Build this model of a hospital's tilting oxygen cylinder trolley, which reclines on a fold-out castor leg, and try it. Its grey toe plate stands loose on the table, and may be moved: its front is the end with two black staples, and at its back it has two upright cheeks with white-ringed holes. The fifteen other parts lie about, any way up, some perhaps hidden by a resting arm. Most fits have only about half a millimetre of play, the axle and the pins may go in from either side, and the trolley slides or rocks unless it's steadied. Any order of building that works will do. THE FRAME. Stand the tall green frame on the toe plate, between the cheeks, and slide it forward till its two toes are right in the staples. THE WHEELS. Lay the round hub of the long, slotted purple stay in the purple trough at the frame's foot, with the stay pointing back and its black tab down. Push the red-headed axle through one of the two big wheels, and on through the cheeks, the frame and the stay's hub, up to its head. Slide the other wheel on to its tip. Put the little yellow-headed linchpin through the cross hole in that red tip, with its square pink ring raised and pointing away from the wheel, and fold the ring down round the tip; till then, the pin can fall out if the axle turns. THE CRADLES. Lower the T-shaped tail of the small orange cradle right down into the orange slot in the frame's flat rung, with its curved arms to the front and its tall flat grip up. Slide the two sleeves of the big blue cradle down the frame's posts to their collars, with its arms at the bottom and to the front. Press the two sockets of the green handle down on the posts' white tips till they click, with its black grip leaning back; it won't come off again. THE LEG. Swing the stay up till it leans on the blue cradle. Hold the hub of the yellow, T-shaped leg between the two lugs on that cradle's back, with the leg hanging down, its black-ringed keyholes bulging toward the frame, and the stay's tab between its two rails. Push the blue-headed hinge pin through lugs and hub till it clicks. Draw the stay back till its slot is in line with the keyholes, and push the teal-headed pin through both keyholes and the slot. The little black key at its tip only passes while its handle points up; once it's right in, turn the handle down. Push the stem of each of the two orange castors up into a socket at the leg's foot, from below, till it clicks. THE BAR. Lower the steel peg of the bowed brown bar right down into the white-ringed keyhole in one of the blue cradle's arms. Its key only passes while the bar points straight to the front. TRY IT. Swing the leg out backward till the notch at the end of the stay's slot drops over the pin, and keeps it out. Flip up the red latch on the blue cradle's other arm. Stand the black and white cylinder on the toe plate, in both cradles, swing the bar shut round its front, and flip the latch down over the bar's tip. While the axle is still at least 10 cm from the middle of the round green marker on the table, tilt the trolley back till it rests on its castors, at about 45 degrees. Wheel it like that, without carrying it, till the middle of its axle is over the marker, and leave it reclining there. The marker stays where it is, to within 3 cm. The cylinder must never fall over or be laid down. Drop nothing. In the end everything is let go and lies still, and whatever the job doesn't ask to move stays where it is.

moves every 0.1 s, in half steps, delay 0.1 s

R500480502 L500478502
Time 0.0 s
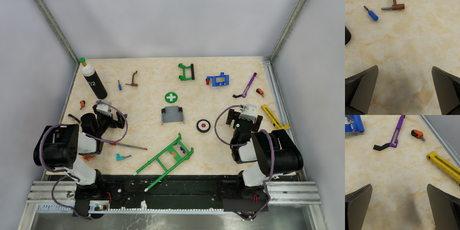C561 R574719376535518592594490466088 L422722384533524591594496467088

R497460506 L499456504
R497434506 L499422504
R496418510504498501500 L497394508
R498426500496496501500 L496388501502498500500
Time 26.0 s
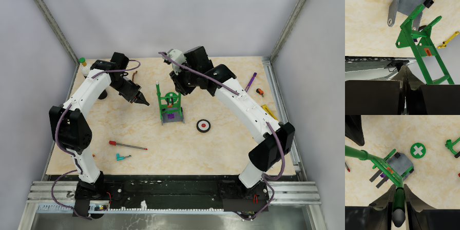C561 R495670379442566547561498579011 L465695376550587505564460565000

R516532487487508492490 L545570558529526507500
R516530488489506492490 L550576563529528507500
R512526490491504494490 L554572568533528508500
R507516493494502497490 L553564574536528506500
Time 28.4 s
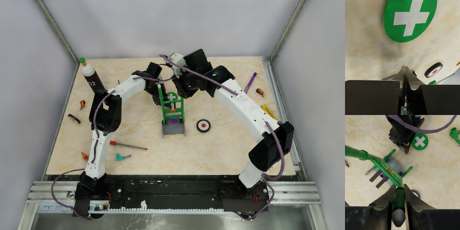C561 R497675377446571545564500577011 L487731395550586509583450525000

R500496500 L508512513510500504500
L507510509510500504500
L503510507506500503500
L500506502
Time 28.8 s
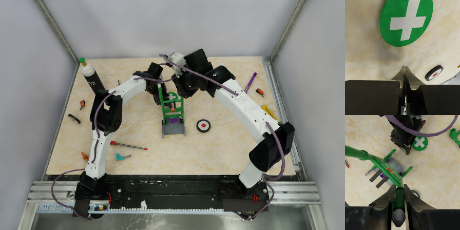C561 R497674377446571546564500577011 L489732397549586513583449522000

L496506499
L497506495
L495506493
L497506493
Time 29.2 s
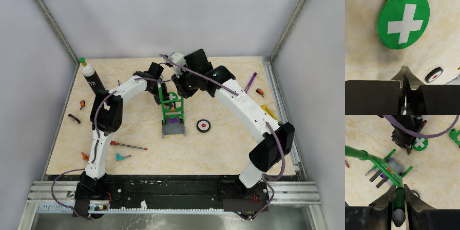C561 R497674377446571546564500577011 L489732398549586514583449522000

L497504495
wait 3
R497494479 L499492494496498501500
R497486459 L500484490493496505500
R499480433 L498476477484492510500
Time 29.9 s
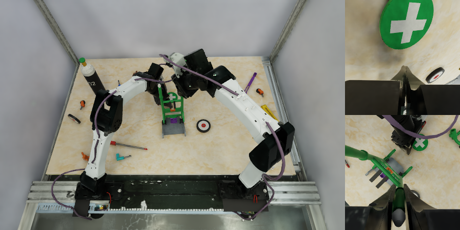C561 R497674377445570545564500577011 L488733397548587513584450523000

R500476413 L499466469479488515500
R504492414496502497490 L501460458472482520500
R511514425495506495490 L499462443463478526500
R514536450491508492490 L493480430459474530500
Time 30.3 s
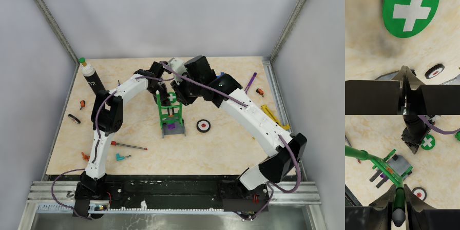C561 R496668365442567546562500579011 L488729393543590508586457529000

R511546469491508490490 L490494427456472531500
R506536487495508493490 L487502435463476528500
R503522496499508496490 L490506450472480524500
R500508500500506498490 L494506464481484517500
